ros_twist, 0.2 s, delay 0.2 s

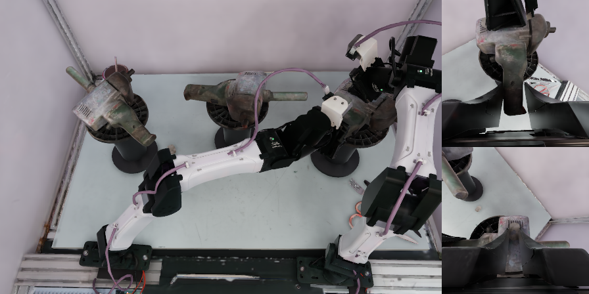R 424 -331 303, 65 49 -57, 72 -64 28, 24. L 301 -282 247, 63 -71 -31, -71 -69 13, 47. Camera -192 -49 967, 52 8 -85, 8 -100 -4

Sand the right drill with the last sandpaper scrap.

right_twist: {linear: {x: -0.026, y: -0.024, z: 0.006}, angular: {x: 0.12, y: -0.05, z: -0.04}}
right_gripper: {position: 0.000}
left_twist: {linear: {x: 0.000, y: 0.000, z: 0.000}, angular: {x: 0.00, y: 0.00, z: 0.00}}
left_gripper: {position: 0.001}
